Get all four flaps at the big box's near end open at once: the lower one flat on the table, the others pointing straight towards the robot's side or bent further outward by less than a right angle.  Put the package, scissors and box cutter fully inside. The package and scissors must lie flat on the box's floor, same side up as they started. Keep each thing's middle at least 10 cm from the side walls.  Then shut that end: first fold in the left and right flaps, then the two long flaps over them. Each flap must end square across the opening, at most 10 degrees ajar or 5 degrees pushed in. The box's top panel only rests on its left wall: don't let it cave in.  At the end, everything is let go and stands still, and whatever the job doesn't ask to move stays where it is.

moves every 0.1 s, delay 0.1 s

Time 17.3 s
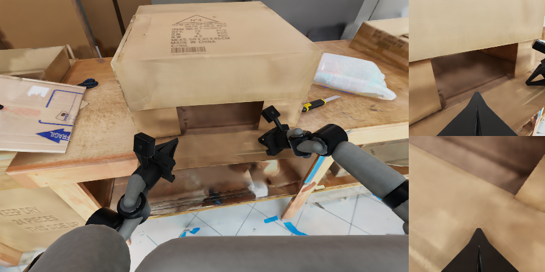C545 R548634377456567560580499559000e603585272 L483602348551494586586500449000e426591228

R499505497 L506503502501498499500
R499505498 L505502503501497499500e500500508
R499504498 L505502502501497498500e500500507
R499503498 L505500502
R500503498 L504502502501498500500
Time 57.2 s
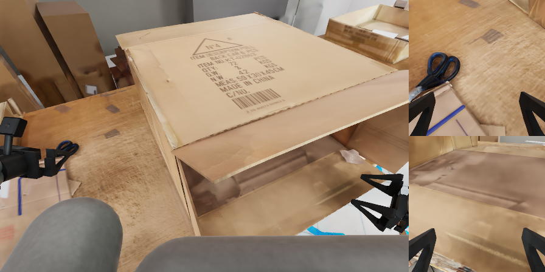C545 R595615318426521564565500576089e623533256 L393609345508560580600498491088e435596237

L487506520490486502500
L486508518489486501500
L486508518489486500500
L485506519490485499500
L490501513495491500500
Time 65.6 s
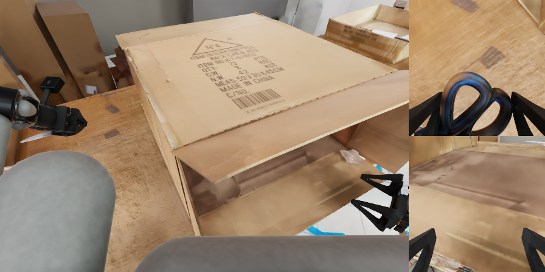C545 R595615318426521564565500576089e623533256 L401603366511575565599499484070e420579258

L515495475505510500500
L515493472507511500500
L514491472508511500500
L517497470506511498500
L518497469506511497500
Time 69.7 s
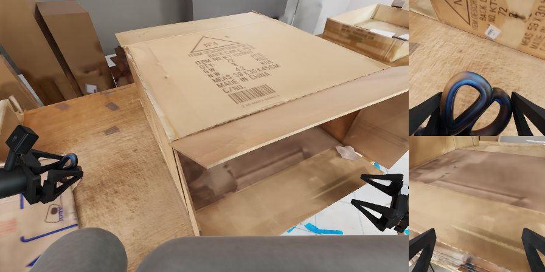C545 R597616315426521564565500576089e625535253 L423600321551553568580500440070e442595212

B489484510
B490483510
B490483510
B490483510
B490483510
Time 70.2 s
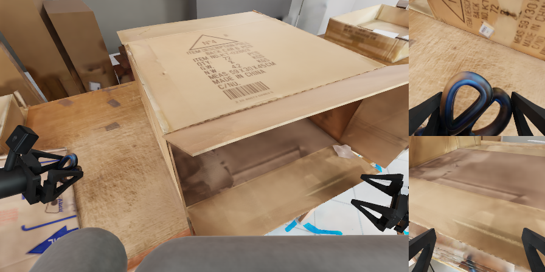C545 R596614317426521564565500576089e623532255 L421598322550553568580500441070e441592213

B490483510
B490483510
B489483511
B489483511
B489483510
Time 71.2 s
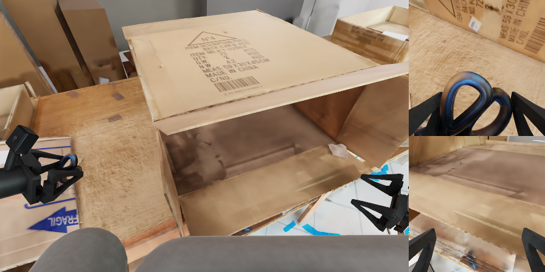C545 R597611315426521564565500576089e624530253 L422595320550553568580500441070e441590212

B490483510
B490483511
B490483511
B489483511
B489483510
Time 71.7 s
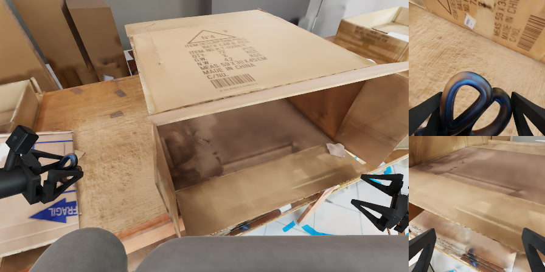C546 R595616317426521564565500576089e623535254 L421600321550553568581500441070e440595213

B489483510
B490483510
B490484510
B490484510
B490484510
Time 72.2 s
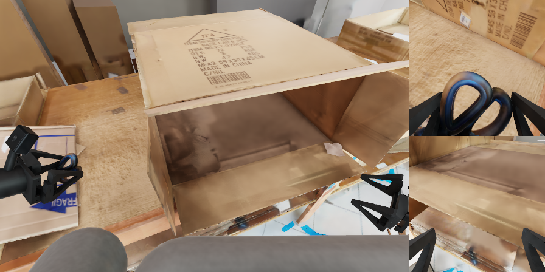C545 R596611317425521563565500576089e624529255 L421595321550553568581500441070e441589213

B490483510
B490483511
B489483511
B489483511
B489483510
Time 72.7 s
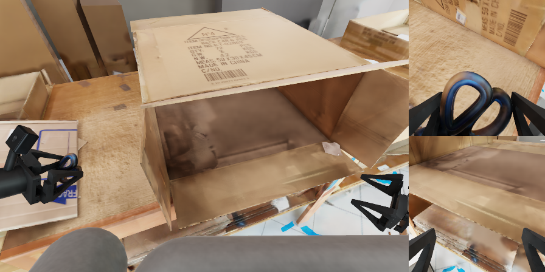C546 R597613317426521564565500576089e625531254 L423597322550553568580500441070e442591213

B490483510
B490483510
B490484510
B490484510
B489484510
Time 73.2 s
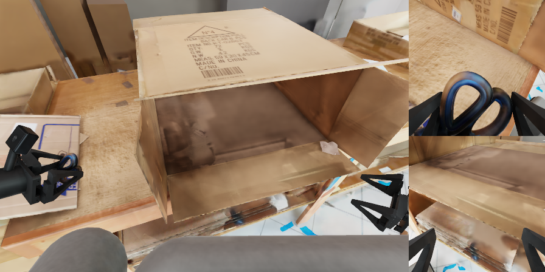C545 R597616316426521564565500576089e625535254 L423600322551553568580500440070e441595213

B489483510
B489483511
B490483511
B490483511
B490484510
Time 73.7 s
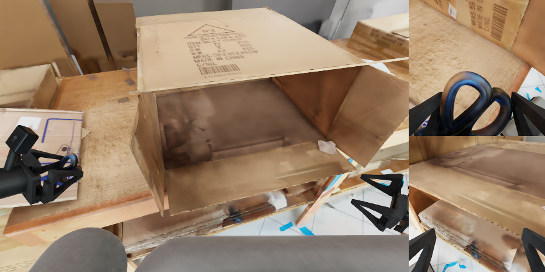C546 R597613316426521564565500576089e625532254 L423598322550553568580500441070e442592213

B490484510
B489484510
B490483510
B489483510
B490483510
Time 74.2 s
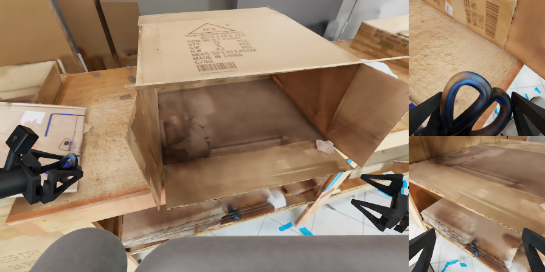C546 R593615315427521565566500575089e619533253 L419599323552553567579500439070e436593214

B489483511
B490483511
B489484510
B490484510
B489484510
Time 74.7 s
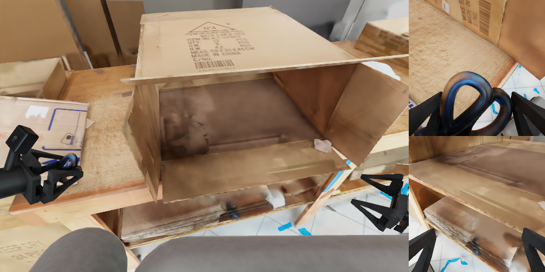C546 R596617316426521564565500576089e623535254 L422601322551553568580500440070e440595213

B490483510
B490483510
B490483511
B489483510
B489484511
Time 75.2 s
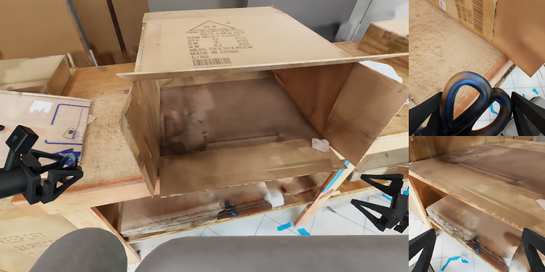C546 R590614318426521564565500576089e618532256 L416598323550553568581500441070e435592214

B489484510
B489484510
B490484510
B490483510
B490483511
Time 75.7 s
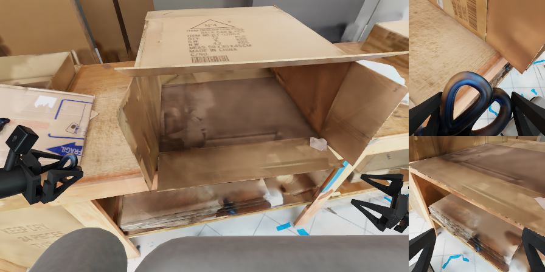C545 R597615317426521564566500575089e624533255 L423599324551553568580500440070e441593215

B490483510
B489483510
B489484510
B489484510
B490484510
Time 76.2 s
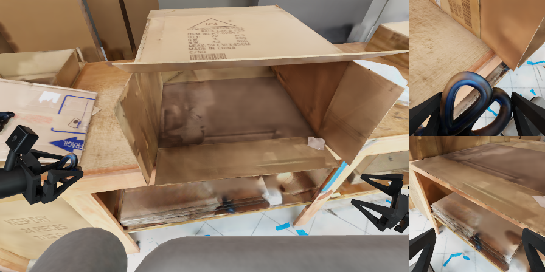C546 R596615315426521564565500576089e624533253 L422599320550553568581500441070e441593211

B490484511
B490483511
B490483511
B489483510
B489484510
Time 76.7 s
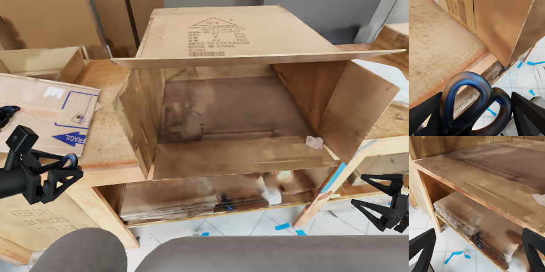C545 R594615316426521564566500575089e621533253 L420599323551553568580500440070e438593214

B492488507
B495492504
hold
hold
hold
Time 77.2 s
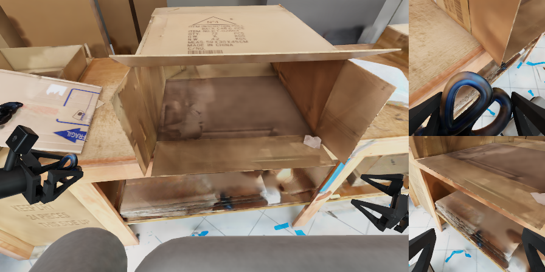C546 R595615315426521564566500575089e622533253 L421599322551553568580500440070e439593213

hold
R515497500499504500500 L511498494502504494500
R530495499499508499500 L522498488503508488500
R526496498499506498500 L516498491502505491500
R525496498499505499500 L517500491502505490500
R531494499499507500500 L523498488502508487500
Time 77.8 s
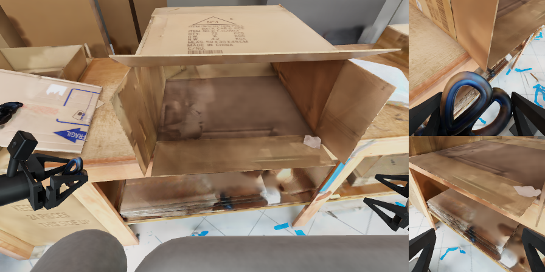C546 R604613315432522570572500570089e622531253 L427598318562544565574493434070e442594211

R524496498499505499500 L518498490501507490500
R524495498500505499500 L516499490500506490500
R531493500500507499500 L522498488501508487500
R525496499500506499500 L517499491501506490500
R524495499500505499500 L516500490500507490500
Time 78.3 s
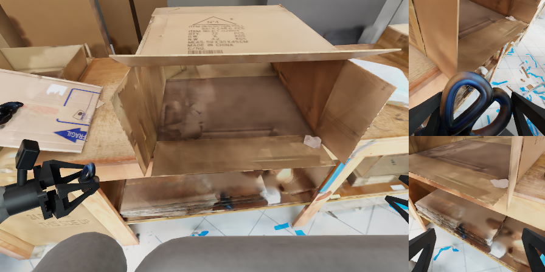C546 R617612315440523576579501562089e622530253 L437598313576531557563482425070e445595209

R531494499499507500500 L522498487499510487500e497494492
R525495499499506499500 L517498490499507490500e496493492
R523495500500505499500 L516500490497507491500
R531495499499507500500 L522498488497510487500
R526496499499506500500 L517498491498508490500
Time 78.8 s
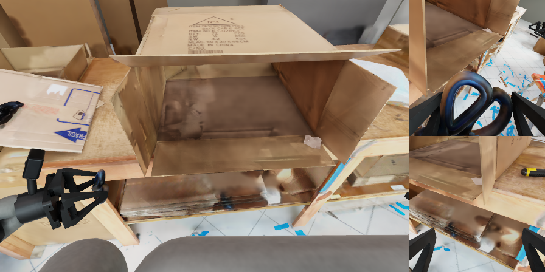C546 R630610315448524582584500554089e621529252 L446597308587517546549471418070e445594206

R523496500499505499500 L517499491497508491500
R530495502499506499500 L524499490497511488500e490491496
R524496501499505499500 L519499492497508491500e489490495
R523495504499504498500 L519500496498507494500
R528495507498504497500 L526498499499509492500
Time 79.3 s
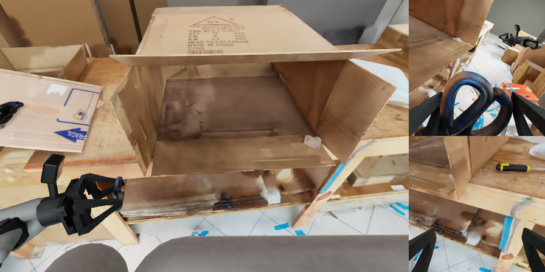C546 R643609315456527586589499545089e621529252 L456597304595503531530460413070e443593206

R535492510499504495500 L535498505502510492500
R532489513499503495500 L536495511505508496500
R523493509499502497500 L527496511505505498500e488497509
R519495509499502497500 L525497514505503500500e487496510
R520496510499501497500 L528498517506502500500
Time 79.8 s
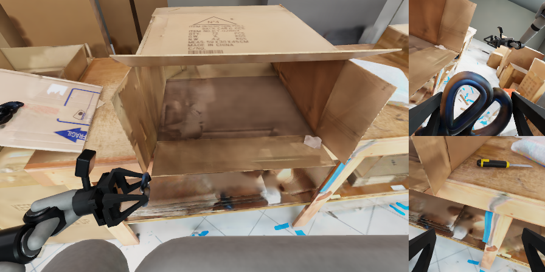C546 R657605320463532587591494541089e622530253 L471597308598492520516463409070e440594210

R522494511499501496500 L533497519508503500500
R514498505498501497500 L521496513506502501500
R512500505498501498500 L520496514505502501500
R518498508498501497500 L526498518506501501500e489499519
R523494511498501495500 L533497520508502500500e488500525
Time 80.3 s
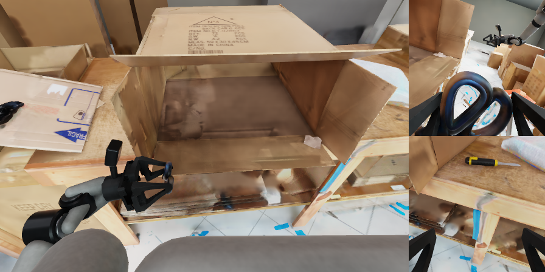C546 R666603325466535587591489539089e622532253 L485597316598489516512472405070e437596217

R514498505498501497500 L518498513505501501500
R516499505498501498500 L516499517504499502500
R522499509497501497500 L519502524505497504500
R522496510498501496500 L521500522505498503500
R520497506499501495500 L516499527505494506500
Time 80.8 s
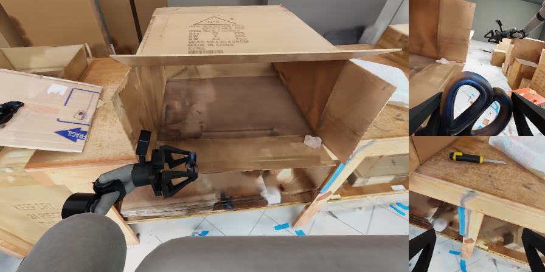C546 R675601329470539587591485538089e623537254 L495598323599491515513480403070e435597225

R522499505498501494500 L515503533504491508500
R515502502498500496500 L511500524502493505500e495498517
R512502499500500494500 L507500526501491507500e493496516
R513502496501499491500 L507506532500488511500
R509502497501500493500 L506504522500492508500
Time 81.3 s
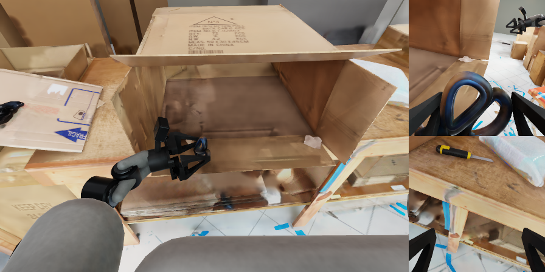C546 R684599332475543587589475538089e624543254 L501600337596502529529487405070e434597234

R508501494502500492500 L506500523500492507500
R508502492502499489500 L508503531499489510500
R507500494502500492500 L507499524500492507500e496495519
R506500493503499491500 L505496525500491508500e496494522
R507499490504498487500 L507503530498489510500
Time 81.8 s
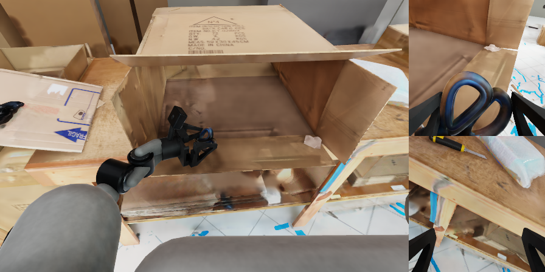C546 R687598330480543588584461538089e623549253 L504602349588517544545491411070e434597243

R505502491503500490500e498508502 L505502523498492508500
R503504489502500490500e498506502 L503499526498491508500
R503498491505498486500 L504506532496488511500
R505494488506498482500 L506506535495487511500
R504500483505499482500 L502503536495487511500e510492538
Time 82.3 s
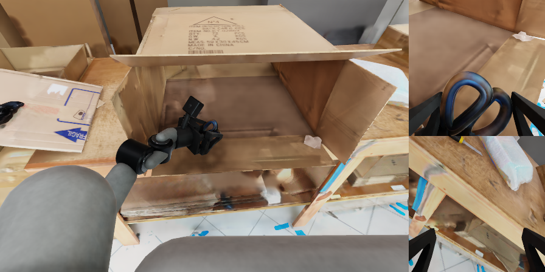C546 R690598325487540591571440536089e623554253 L507607362575535556562494421070e436596255

R501507481503498483500 L500505533493488512500e512491538
R502505482504499483500 L498507532492488512500
R503503481503500482500e499505496 L497506530492488511500
R502503481502499481500 L497509528490488510500
R501502482502498481500 L496508528490489509500
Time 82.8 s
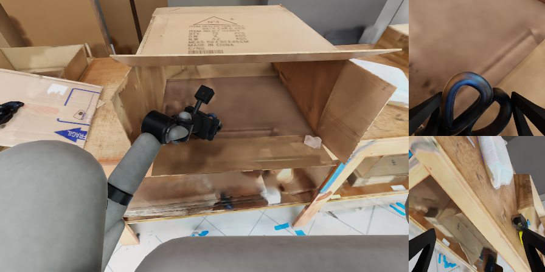C546 R691600316498536593544417533089e622558252 L505614378550559563579498439070e446593274

R503497483503499481500 L497508528489489509500
R502499483502500482500 L497508526489489509500
R503496487503499483500 L498508526489489508500
R501491497504499488500 L501502516494494505500
R503497490503499488500 L501503512495496504500
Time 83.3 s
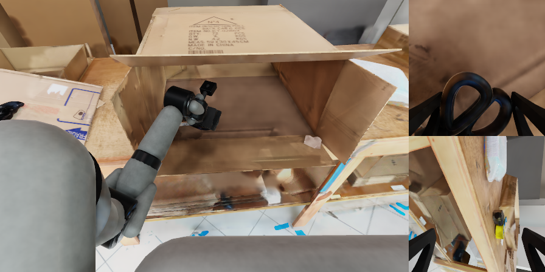C546 R693599309506533594518407531089e621558256 L504620389532576557588498453070e458589287

R497508488500502492500e488517498 L498502508497497503500
R495510486499502489500e479537491 L497506510495496503500
R496505490500503491500e480534492 L497502508496497502500
R500505488499504493500e484528492 L495504509496497503500
R501510485498504498500e490518494 L496505508497497503500
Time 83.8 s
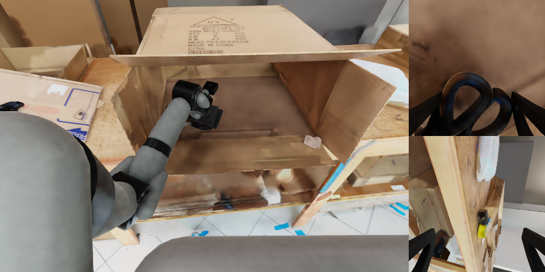C546 R693597307510528596503404528089e618565254 L503624393526581552590498457070e463585293

R497510495 L496507508497497502500
R498503500 L498502505
L497500505499498501500
R500498500 L497501505
Re498506493 L497503506499498501500e501489507
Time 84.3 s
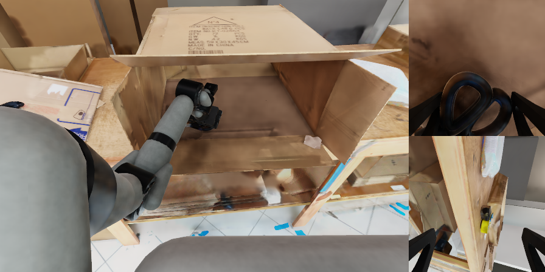C546 R693600305511530595503405530089e616569252 L503628394523584549591499460070e466582296

Re498507492 L497503506498498501500e501488508
R500503498 L497503505
L499500504499500501500
L500498502
L500497501
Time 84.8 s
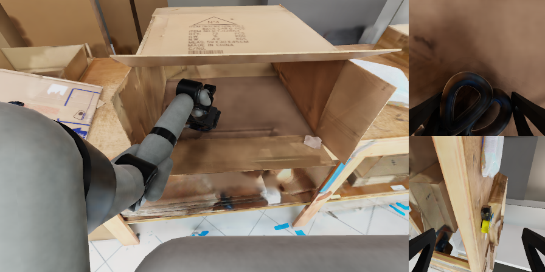C546 R693600304511529595504404529089e615571250 L501630396520586547592499462070e467579298

R500498500 L500497501
L500498501
L500498501
L500498500
hold
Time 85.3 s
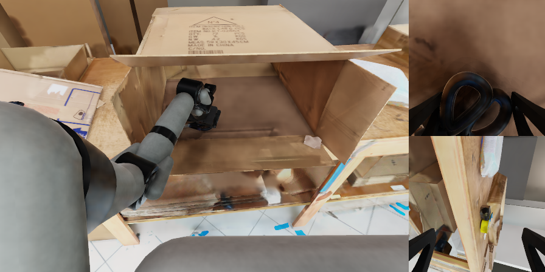C546 R693600305511529595503404529089e615571250 L501630397520586547592499462070e467578299

hold
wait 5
L499502501499499501500
L498504503
L500502502
L501499502
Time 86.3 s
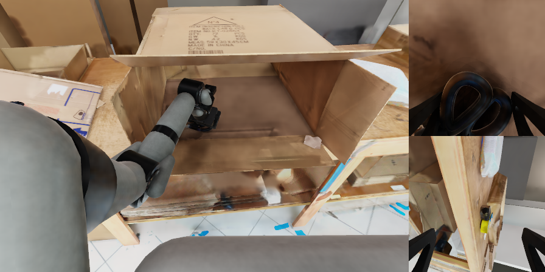C546 R693600305511529595503404529089e615571250 L501631397519587546593500462070e468578299

L501498501500500500521
Re499504494 L501498501500500500521
Re498505493 L501485496503500498514
R499503499 L501474491507500496500
L499474482511502494500
